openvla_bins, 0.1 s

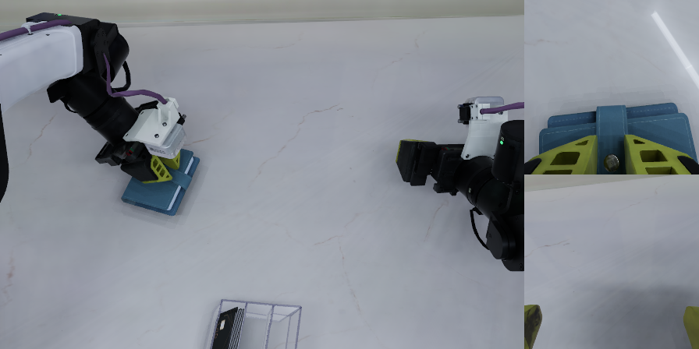R 258 -43 798, -21 -47 86, 97 -4 22, 95. L -138 -6 810, 58 63 53, -40 78 -48, 21. Camera 710, 0 -58 -82

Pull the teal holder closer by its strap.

128 128 128 128 128 128 255 128 129 130 128 128 128 0
